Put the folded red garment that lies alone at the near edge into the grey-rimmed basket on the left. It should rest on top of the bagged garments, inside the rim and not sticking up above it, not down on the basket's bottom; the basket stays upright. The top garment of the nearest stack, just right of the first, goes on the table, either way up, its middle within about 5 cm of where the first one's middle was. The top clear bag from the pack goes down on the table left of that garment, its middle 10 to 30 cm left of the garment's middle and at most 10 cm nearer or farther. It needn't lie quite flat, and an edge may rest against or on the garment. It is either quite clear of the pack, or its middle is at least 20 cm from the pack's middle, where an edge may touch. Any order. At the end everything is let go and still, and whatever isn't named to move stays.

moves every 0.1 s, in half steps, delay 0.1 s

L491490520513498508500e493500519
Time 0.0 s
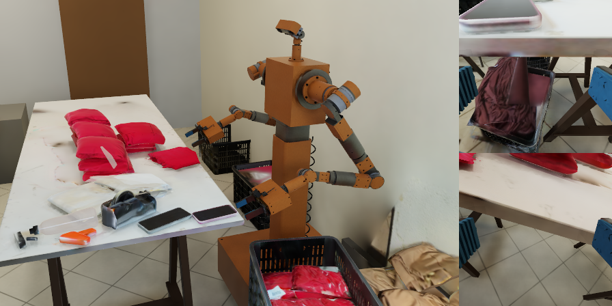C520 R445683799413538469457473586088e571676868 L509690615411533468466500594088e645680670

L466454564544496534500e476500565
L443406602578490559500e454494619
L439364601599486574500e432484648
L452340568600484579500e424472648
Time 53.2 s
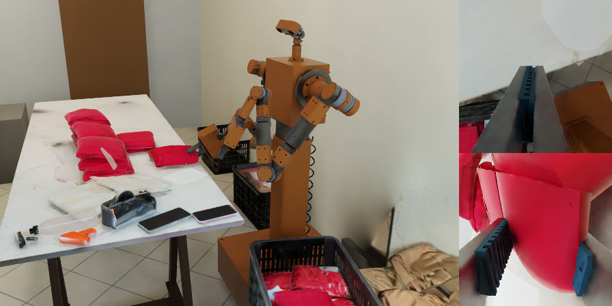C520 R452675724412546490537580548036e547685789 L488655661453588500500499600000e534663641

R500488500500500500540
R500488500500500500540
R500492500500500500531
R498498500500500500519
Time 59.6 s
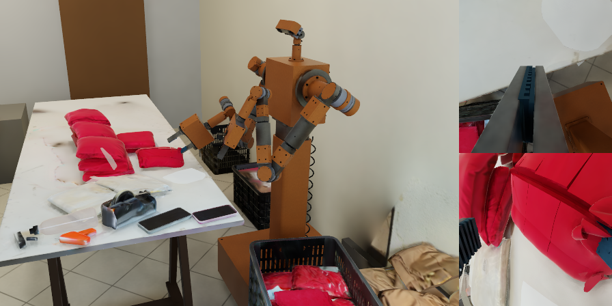C520 R435664720415553492543576548086e520678779 L488655661453588500500499600000e534663641

R508474499
R508472501
R506472501
R506472501
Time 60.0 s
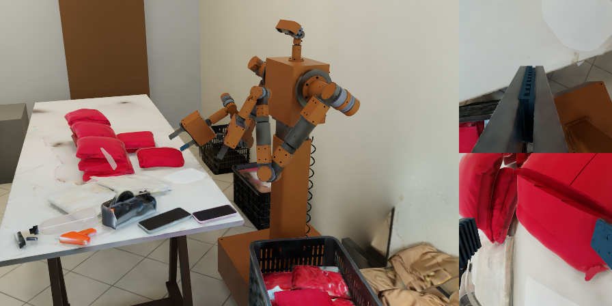C520 R437660720416553491543576549086e519677777 L488655661453588500500499600000e534663641

R504484499
R508486501
R513480504e487494496
R514476502e483492495
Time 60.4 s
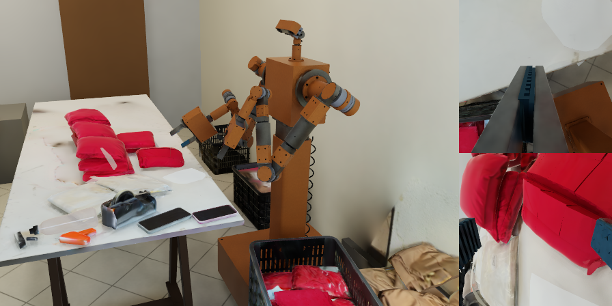C520 R439655720416553491543576549086e519675774 L488655661453588500500499600000e534663641

R514474502
R515476504
R514476502
R508486501
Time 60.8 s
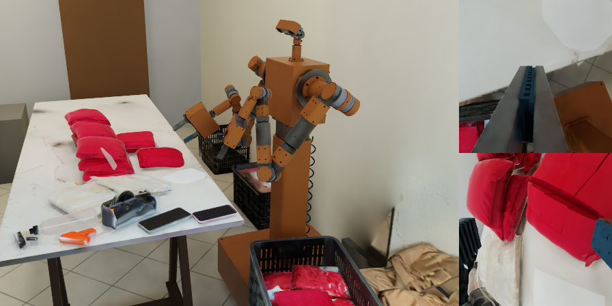C520 R442650721416553491543576549086e517674773 L488655661453588500500499600000e534663641

R502496500e486498504
Re487500506
hold
hold
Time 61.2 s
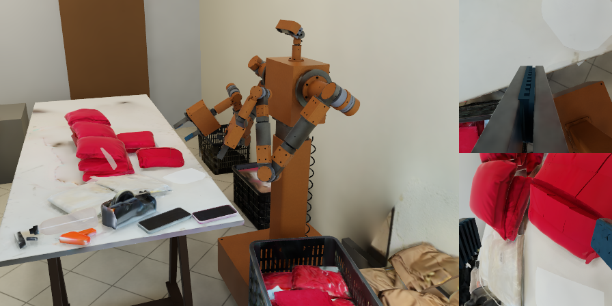C520 R443649721416553491543576549086e515673772 L488655661453588500500499600000e534663641

hold
R488502498
R477502496499500496500
R473502496
R473502496499502496500
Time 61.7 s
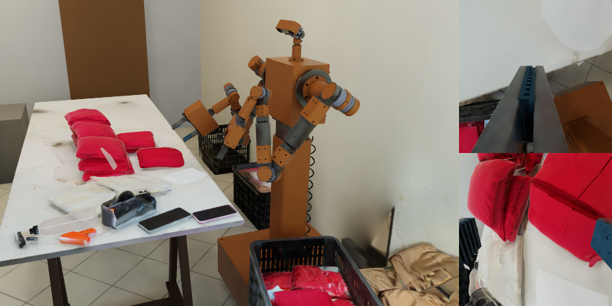C520 R439649720417555491544575548086e513672771 L488655661453588500500499600000e534663641

R475504496
R473502496499500496500e470492505
R473502496e468490503
R480500499
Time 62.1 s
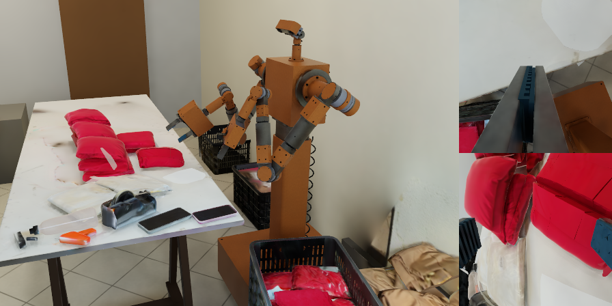C520 R434650719418557491546574548086e510670771 L488655661453588500500499600000e534663641

R482502499500502498500
R475504496499502496500
R473504496499500496500
R475504496497500496500
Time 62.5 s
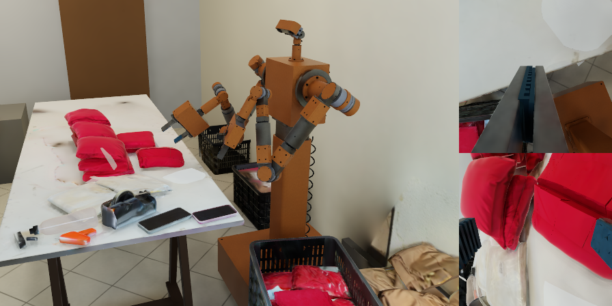C520 R430651719419559492548573548086e506668771 L488655661453588500500499600000e534663641

R473504496499502496500
R473506496
R473504496499500496500
R484502499e478492503
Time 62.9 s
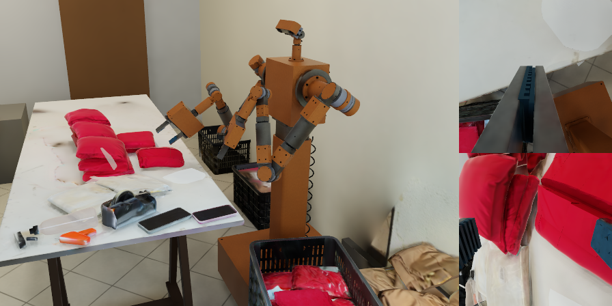C520 R423652717421561492551572547086e503666770 L488655661453588500500499600000e534663641

R488510500e487500510
R488520498
R489524498
R490522500
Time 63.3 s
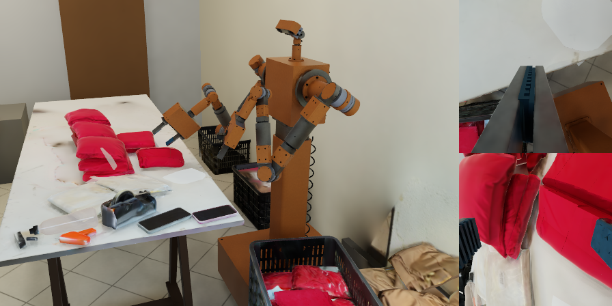C520 R420655717421561491551572546086e501666772 L488655661453588500500499600000e534663641

R494514501
R498514500
R498518500
R498518500
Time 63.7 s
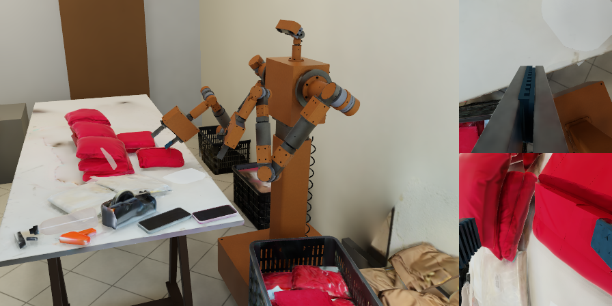C520 R419658717421561492551572546086e502668773 L488655661453588500500499600000e534663641

R500516500
R500514500
R500514500
R500510500
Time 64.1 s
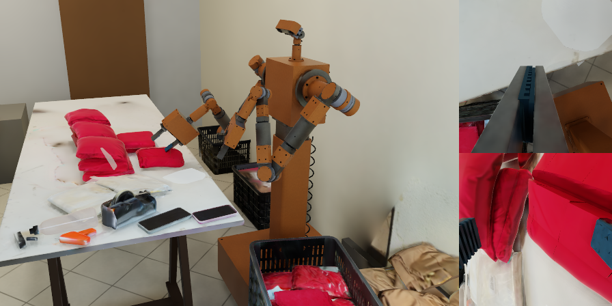C520 R419661717421561492551572546086e503669774 L488655661453588500500499600000e534663641

R500510502
R498508500
R498510500
R500510500
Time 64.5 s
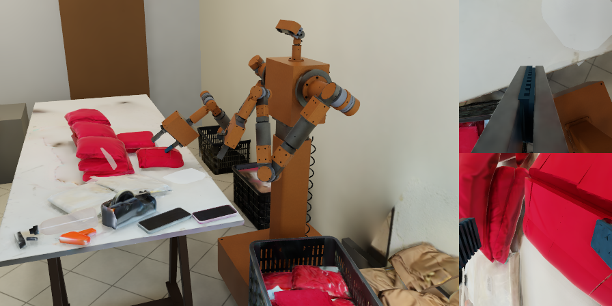C520 R419663717421561492551572547086e504670775 L488655661453588500500499600000e534663641

R500510500
R500512500
R500510500
R500510500
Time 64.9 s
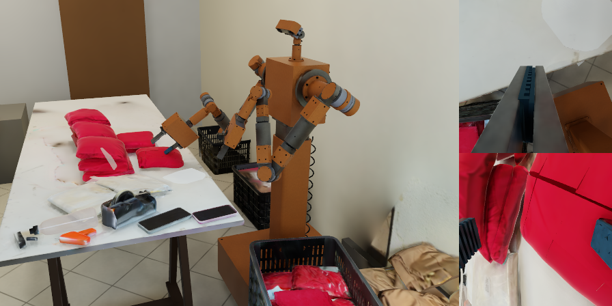C520 R419664717421560491550573547086e504671776 L488655661453588500500499600000e534663641

R500510500
R500510500
R500510500
R500508502
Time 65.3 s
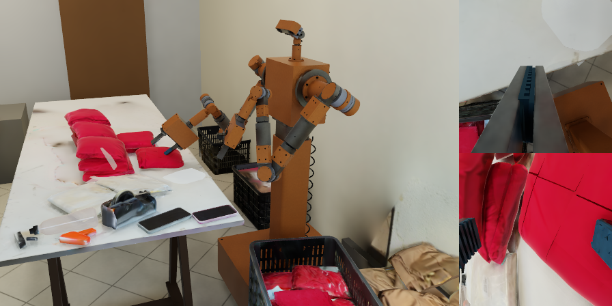C520 R419665716420560491550573547086e505671776 L488655661453588500500499600000e534663641

R500504502
hold
hold
hold
R511502504
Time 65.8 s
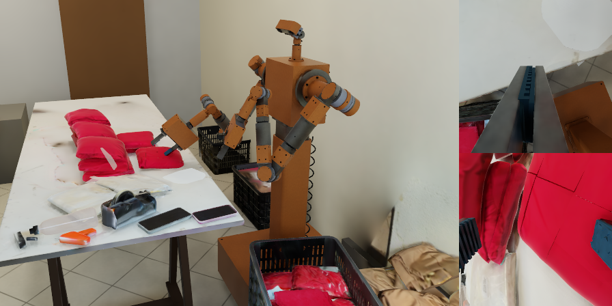C520 R419666716420560491550573547085e505672777 L488655661453588500500499600000e534663641

R522502509
R526504510
R526504508
R517502505
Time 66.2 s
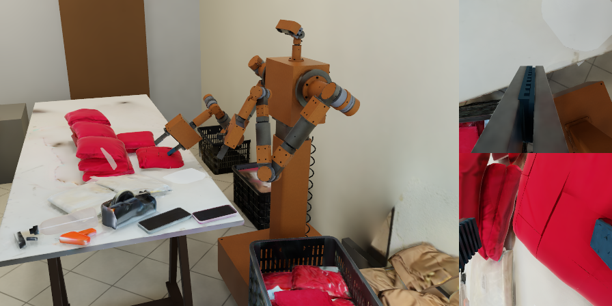C520 R423666718420560491550573546085e508673778 L488655661453588500500499600000e534663641

R517502503
R519502505
R519502507
R517502507
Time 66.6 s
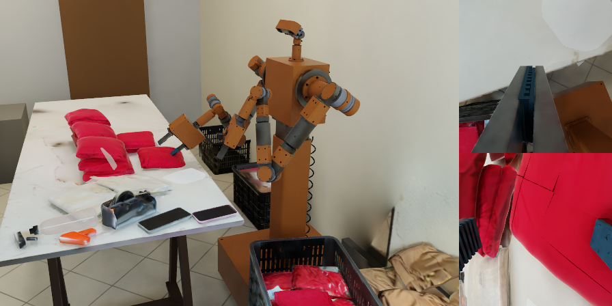C520 R426666720420560491550573546085e510675778 L488655661453588500500499600000e534663641

R515502506
R515502504
R511502502
R509502503
